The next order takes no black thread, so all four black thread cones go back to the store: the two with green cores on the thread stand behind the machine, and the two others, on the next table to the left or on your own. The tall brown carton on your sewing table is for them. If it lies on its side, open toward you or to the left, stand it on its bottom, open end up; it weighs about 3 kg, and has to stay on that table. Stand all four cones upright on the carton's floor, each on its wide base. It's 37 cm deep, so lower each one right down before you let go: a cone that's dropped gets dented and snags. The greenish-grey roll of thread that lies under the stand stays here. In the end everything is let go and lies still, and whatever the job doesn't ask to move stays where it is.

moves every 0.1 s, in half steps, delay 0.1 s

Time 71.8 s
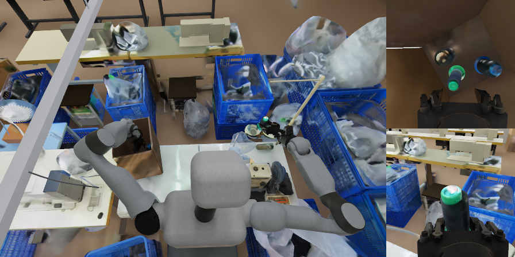C558 R600771428466549580591498540046e645729277 L411804394506600495528503596065e404666334

R426462492504482498490 L497444506
R450472496504488498490 L498464504
R452472496504490498490 L498464504
R440468493504486498490 L498452500
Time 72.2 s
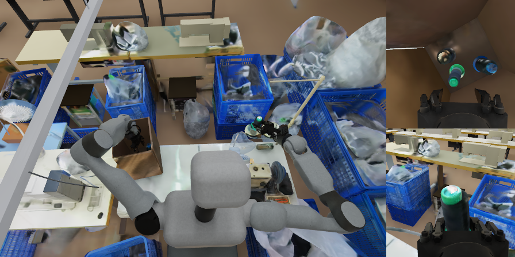C558 R588767426459549577587496549046e645728279 L411795394506600495528503596065e404662329

R427462490504482498490 L499442506
R452472494504488498490 L499464506
R450472494504490500490 L500464504
R438468493504486500490 L502454500500498500500
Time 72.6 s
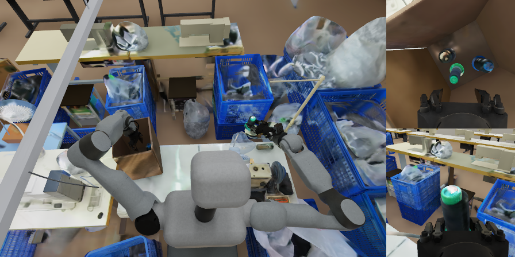C558 R577763424452548574583495556046e645726281 L410787394506600495528503596065e405658326

R427464490506482499490 L501442506
R452472494504488498490 L499462506
R450472494504488498490 L506462505504498500500
R438468493504486498490 L510454499
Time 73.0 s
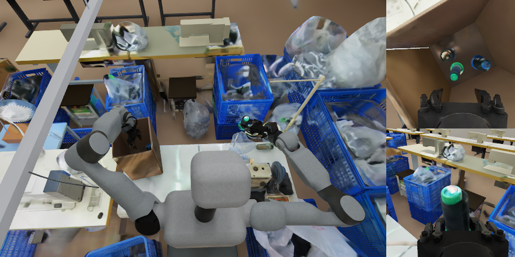C558 R566759422446547569577494564046e645724285 L411777394506600496527502596065e406655321

R425464487504484498490 L510444501502496500500
R448472494504488498490 L508464503
R450472494504488498490 L512466503504498500500
R441468491504486500490 L520458498504496500500
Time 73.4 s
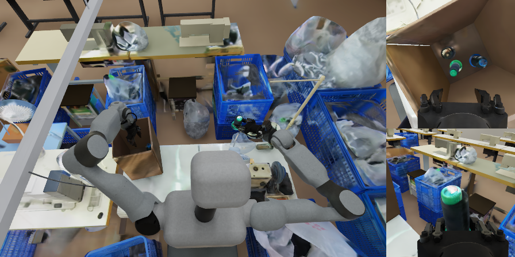C558 R555756420441547565571493570046e645721290 L412769394506600497525501597065e408651317

R427464488506484501490 L524450498506494503500
R448474494504488498490 L516468499
R449474492504488498490 L516474497502498500500
R439470489504486498490 L518470496502496500500
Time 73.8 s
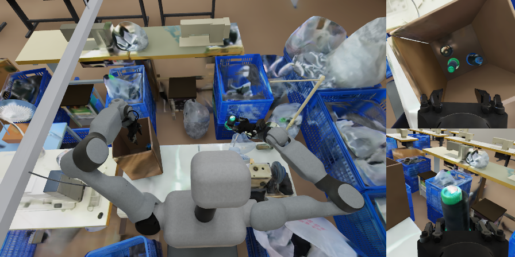C558 R544752418435547560564491576046e645717295 L416761394504600500522499598065e410648312

R427468486504484498490 L522464498504496500500
R449474492504488500490 L516476497
R449478490504490500490 L516480497504496500500
R439478485504488500490 L522474496504494500500
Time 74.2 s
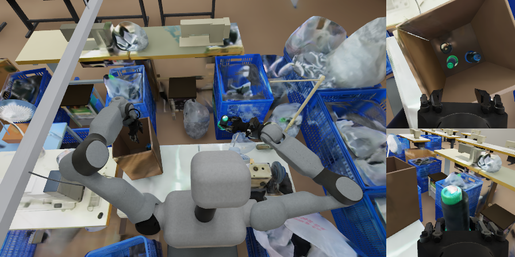C558 R532748415430546555557490581046e644712302 L420755393504600502518497598065e412645308

R424476477504484498490 L526468496504496500500
R449484486504490498490 L518480498
R447484483504490498490e491490529 L522478496504496500500
R437486481502490500490 L531472495504494500500
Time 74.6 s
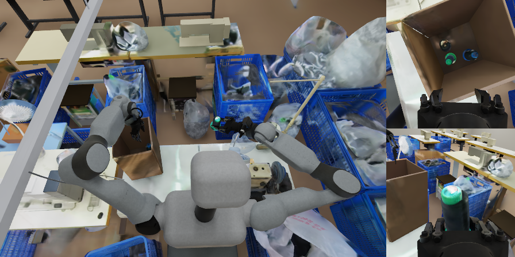C558 R522745412427546550551488585046e642709308 L423750393504600505516495599065e414643305

R424486473502488500490 L537464495506494501500e530480477
R447490481502490500490 L522478496e523486484
R448490479504490500490 L525480494504496502507
R440490477504490500490 L539476493504494502507
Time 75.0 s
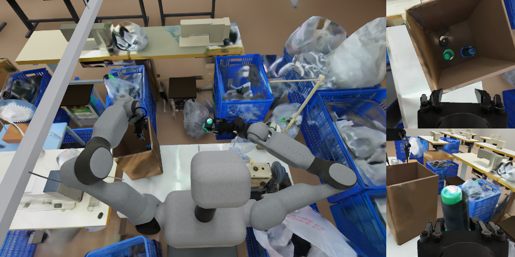C558 R510744408424546546546488588046e639706314 L429745392503600508512492599066e419640301

R427492468502488500490 L549468494504494500505
R448492477502492500490 L532480497
R448494475502492498490 L533484495504498502507
R438494473502492500490 L543482494504496502507e499498484
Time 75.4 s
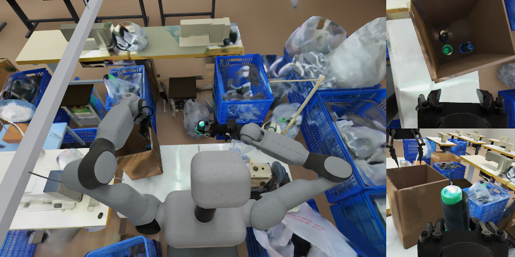C558 R499743403422546542541487590046e636702321 L436740391502599510508490599073e423637298

R427494466504490500490 L551478492504496500505e497498484
R450496476502492500490 L535488495
R448496475502492500490e473474532 L533490495504498500507
R438494477502492500490e466470541 L539488495504496500507
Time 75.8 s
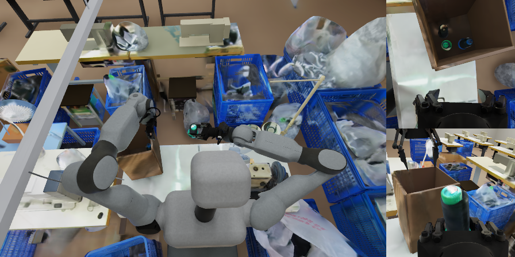C558 R487743398420545539537486592046e631698329 L445737390501599513504487599080e423637295

R426496470502490498490 L545484494504496500500e501500494
R450492480504494500490 L528490496e484506501
R449494484502494500490 L531492495502500500505
R435494486 L539492495502498500505
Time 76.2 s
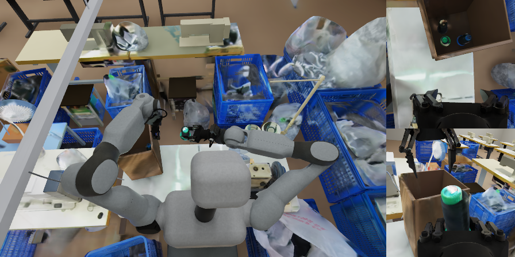C558 R477743394419546536533486593046e624694336 L452734389500599515502485599086e424636294

R449494490 L528494496
R449496490502494500490 L510498499e482506504
R440494497 Le473510508
R452492496 L504502498
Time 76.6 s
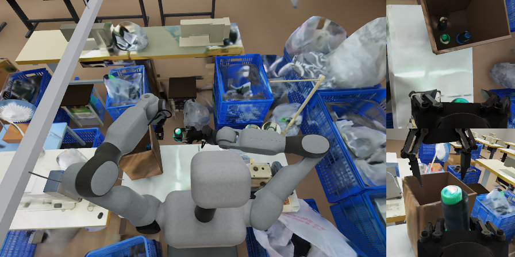C558 R467743393418546535531485594046e618691343 L455733388500599516501484599088e424636294

R456494494
R458492502
R454492500
R466492499 Le483506507
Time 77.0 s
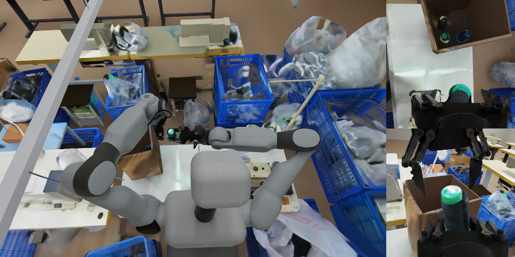C558 R459743392418546534531485594046e610689349 L456733388500599516501484599088e422637294

R472492500 Le483508507
R476492502
R478492502
R482492500
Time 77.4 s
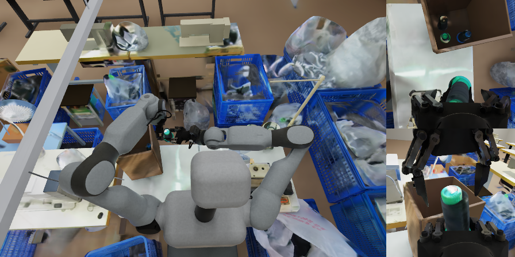C558 R454743392418546534530485594046e606688352 L456733388500599516501484599088e421638295

R484492501
R484492503
R486492503
R486492503
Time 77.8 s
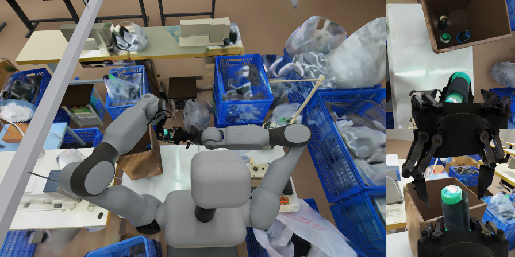C558 R452743392418546534530485594046e603688353 L456733388500599516501484599088e420638295

R488490501 Le490506505
R492490501 Le490504505
R496492502
R498492504
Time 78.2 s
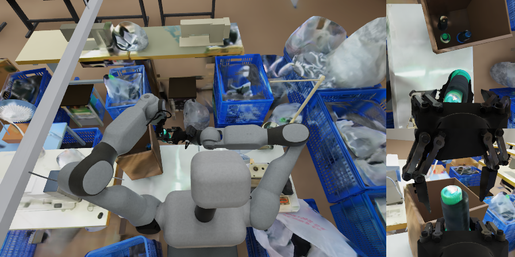C558 R450743392418546534530485594046e602688354 L456733388500599516501484599088e419638295

R498492502
R498492502
R498496502
hold
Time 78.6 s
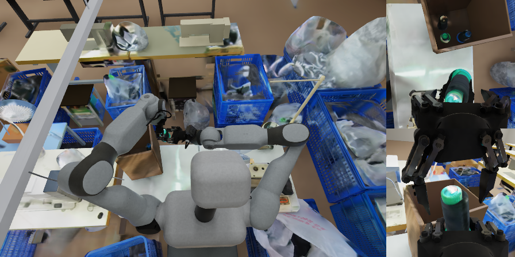C558 R450743392418546534530485594046e602688354 L456733388500599516501484599088e419638295

hold
hold
L500500500500500500460
L500500500500500500460
L500500500500500500460
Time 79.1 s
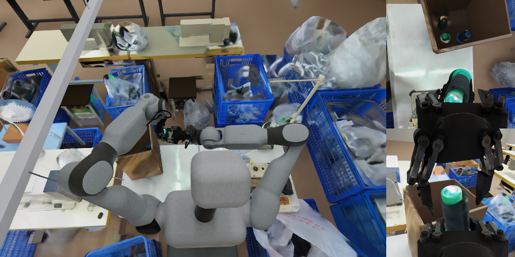C558 R450742393418545534530485594046e602688354 L456733388500599516501484599067e419638295

L500500500500500500460
L500500502500500500460
L500500502500498500460
L500500502500500500460
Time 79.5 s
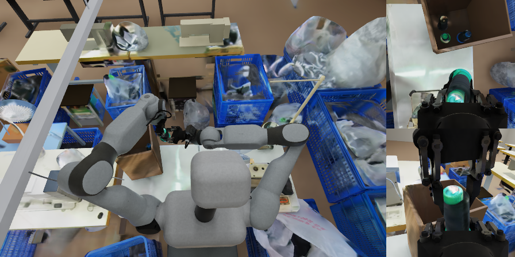C558 R450742393418545534530485594045e602688354 L456733388500599516501484599044e419638295

L500500500500500500460
R500500498500500500516
R500500498500500500516
R500500500500500500514
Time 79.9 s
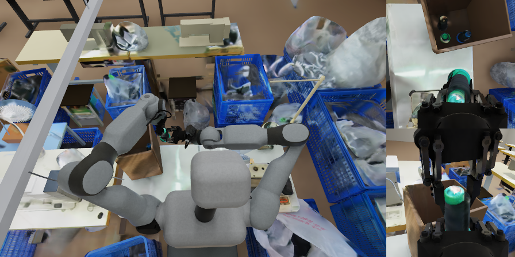C558 R450742393418545534530485594051e602688354 L456733388500599516501484599043e419638295

R502502500500500500505 L500498500500500500460
L500498500500500500460
L500498500500500500460
hold
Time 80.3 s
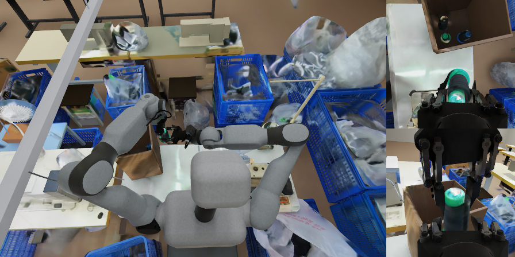C558 R450742393417545534530485594060e603688353 L456733388500599516501484599042e419638295

R530502501500500500509
R556502501500500500509
R575498511500502500517 L488502503500492498490
R577494515500502500513 L476504504500486498490
R579494517500504500508 L469502505502484496490
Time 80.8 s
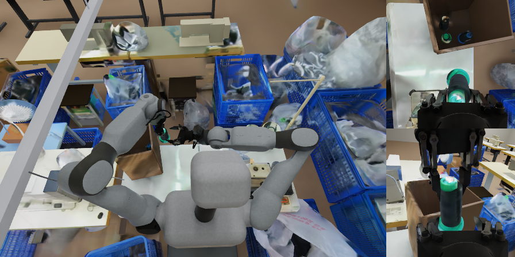C558 R460742392417545533529485594075e611690348 L454734388500599515498485599042e419639295

R576492523500504500508 L459502505503478494490
R574490524500502500506 L449506504503472494490
R562490525 L455506504503476494490
R561488533 L455506504503476494490
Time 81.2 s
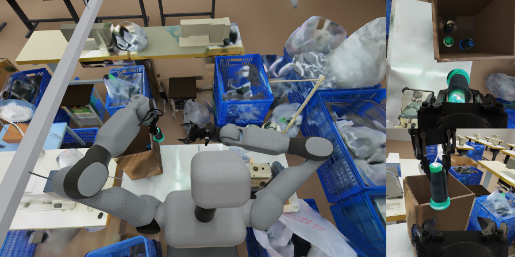C558 R474741395417545533529485594085e622693338 L446735389501599517481483597042e415640293

R565486538 L447508505503472494490
R557486537 L456506502503476494490e507496487
R555486539 L458506502503476494490e515492487
R559486541 L447508505502472496490
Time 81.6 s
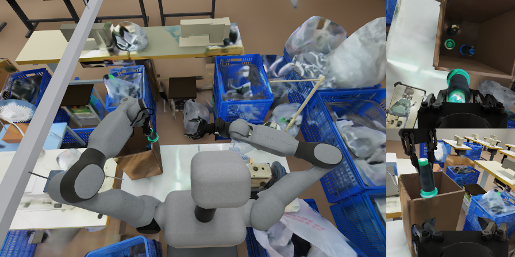C558 R485739400417545533529485594085e628695331 L436736390502598519463483591042e414640290

R553486543 L453508504500476496490
R553484543 L455512508500476496490e514494501
R559484541 L447518513500472496490e523490510
R553486541 L449518510500476498490
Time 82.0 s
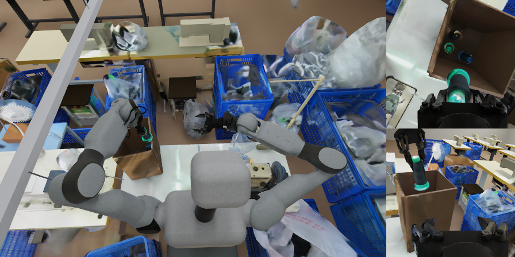C558 R496736408417545533529485595085e632697326 L425739392502598520443484581042e416639291

R543488534 L451528512498476498490
R538490529 L450538518496472498490e521496540
R534490529 L452538516496476498490e534492543
R519494518 L452540520496478502490
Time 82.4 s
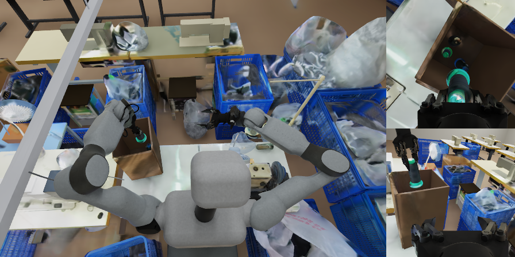C558 R503734413417545533530485594085e633698324 L417744395501598519431487571042e417639296

R507498507 L452548522494476499490
L454554522492478499490
L469534515496486500490e526504548
L470536518496486500490e534504553
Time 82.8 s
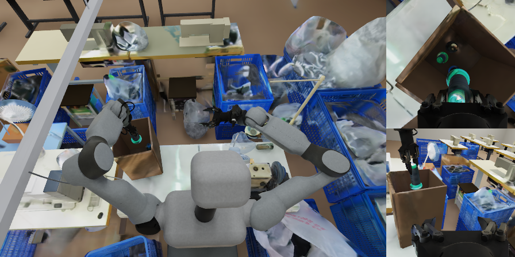C558 R504734414418545534530485594085e634698324 L408754399499599515420490559042e419641308

L462548521492482503490
L456560520490480503490
L473540516496488502490
L475542516498490500490e512518547
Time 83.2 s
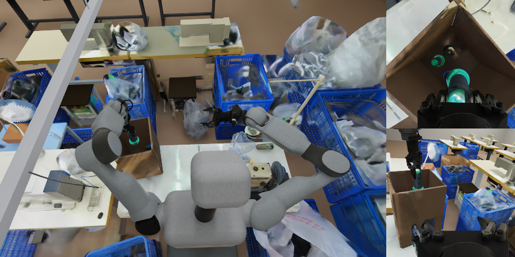C558 R504734414418545534530485594085e634698324 L402762403496599510414491551042e422644318

L474556518496488500490e515526560
L465568515492486503490
L477544510494490501490
L483546509
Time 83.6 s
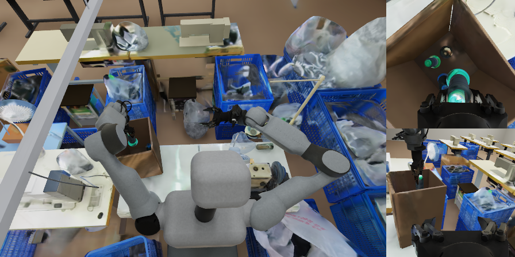C558 R504734414418545534530485594085e634698324 L397773406495600507410493543042e423649328

L485560511500496500490
L488576505496494500490e500538548
L494550505e511526539
L492550503
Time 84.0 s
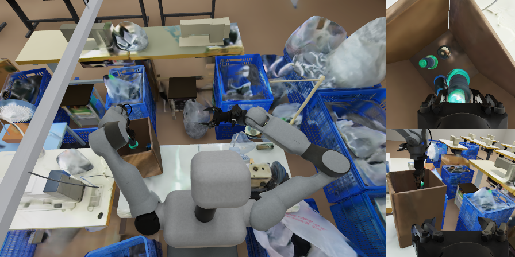C558 R504734414418545534530485594085e634698324 L395784408495600505409494540042e422655335

L492562505
L496576498498498498490
L498552498
L498552502
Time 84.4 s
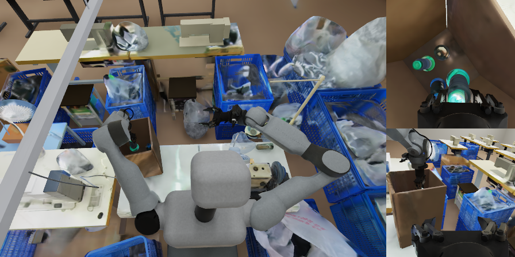C558 R504734414418545534530485594085e634698324 L393796408495600505408493540042e420662341

L497564506
L498576500
L500550500
L500550502
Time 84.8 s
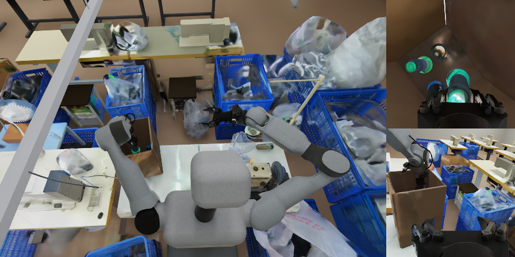C558 R504734414418545534530485594085e634698324 L392808409495600505408494540042e418669347

L497564506
L496578498
L498550498
L498542502
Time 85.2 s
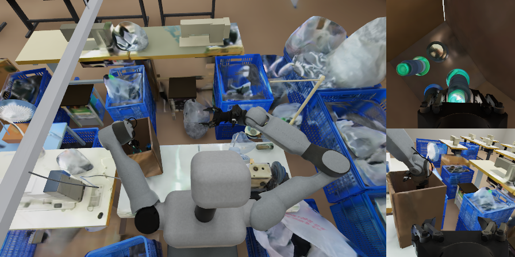C558 R504734414418545534530485594085e634698324 L392820409495600505408494540042e417677351

L497544506
L498546498
L498538500
L500530502
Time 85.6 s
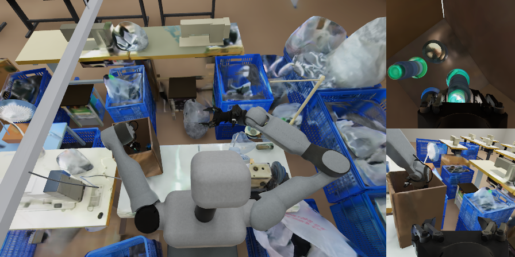C558 R504734414418545534530485594085e634698324 L391829410495600505408494540042e416684354

L500524500
L500514500
L498512500
L498514502
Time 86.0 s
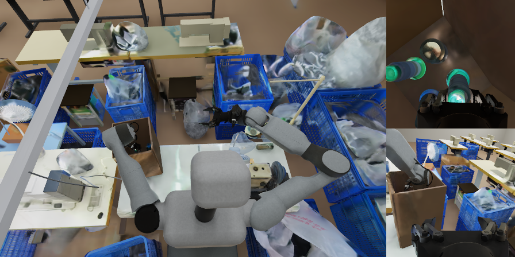C558 R504734414418545534530485594085e634698324 L391833410495600505408494540042e415686356

L500514500
L500514500
L500512500
L500512500
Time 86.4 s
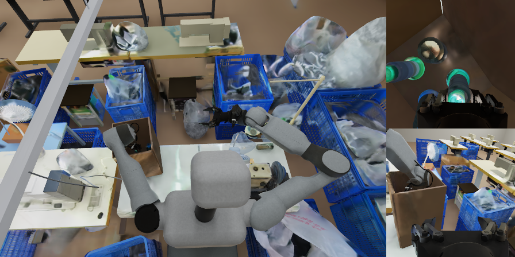C558 R504734414418545534530485594085e634698324 L391835410495600505408494540042e415688356

L500510500
L500508500
L500504498
L500504498
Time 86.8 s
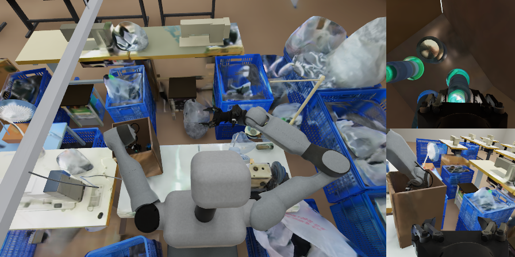C558 R504734414418545534530485594085e634698324 L391836411495600505408494540042e415689357

L498504498
L498504498
L500504496
L500504496
L500504496
L500504496
L500504496
L500504496
L500504496
L500504496
L500504496500500500529
L500504496500500500529
L500504496500500500526
L500500500500500500508
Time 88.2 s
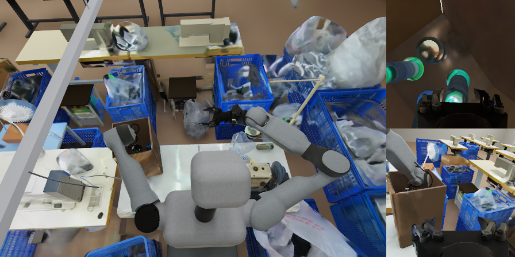C558 R504734414418545534530485594085e634698324 L391837411495600505408493540066e415690357

hold
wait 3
L502470498
L502442498
L502408500
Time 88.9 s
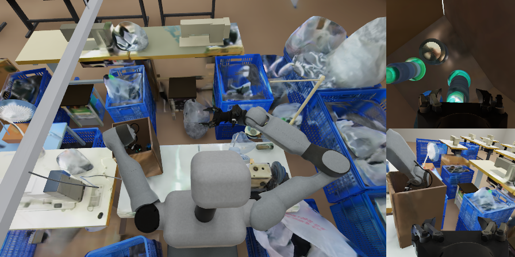C558 R504734414418545534530485594085e634698324 L391831410495600505408494539070e415685354

L504394496
L506386499
L506386497
L504384496500500502519
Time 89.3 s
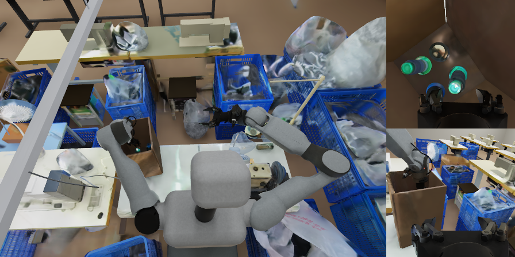C558 R504734414418545534530485594085e634698324 L393812409495600505408494539070e417671348

L502386496502500502519
L502386496502500500513
L503386494
L502384498
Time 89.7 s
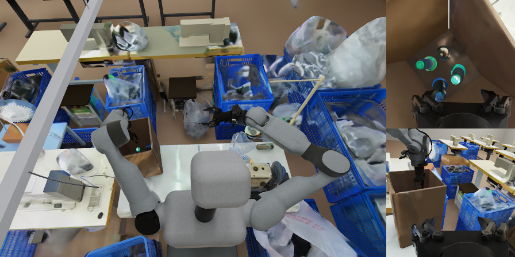C558 R504734414418545534530485594085e634698324 L394789408496600504408494539088e422658338

L502384498
L502386498
L500388500
L500408502e536470473
